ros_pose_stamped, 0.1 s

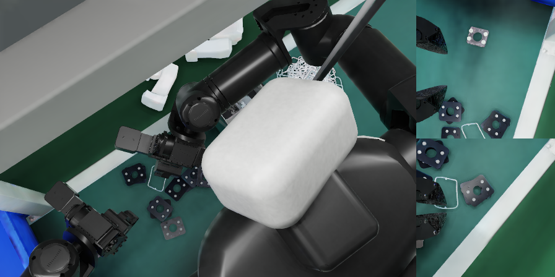R 297 99 36, 19 19 -96, 66 -75 -1, 11. L 202 264 87, -1 -1 -100, 27 -96 0, 51. Camera 73 110 1128, 19 -13 -97, -57 -82 0
right_pose: {position: {x: 0.2965, y: 0.0993, z: 0.0360}, orientation: {x: -0.926, y: -0.351, z: -0.126, w: 0.055}}
right_gripper: {position: 0.0112}
left_pose: {position: {x: 0.2018, y: 0.2643, z: 0.0874}, orientation: {x: 0.990, y: 0.139, z: -0.004, w: 0.002}}
left_gripper: {position: 0.0512}

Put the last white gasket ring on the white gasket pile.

right_pose: {position: {x: 0.2978, y: 0.1019, z: 0.0206}, orientation: {x: -0.927, y: -0.351, z: -0.125, w: 0.054}}
right_gripper: {position: 0.0110}
left_pose: {position: {x: 0.2015, y: 0.2644, z: 0.0874}, orientation: {x: 0.990, y: 0.139, z: -0.004, w: 0.002}}
left_gripper: {position: 0.0513}
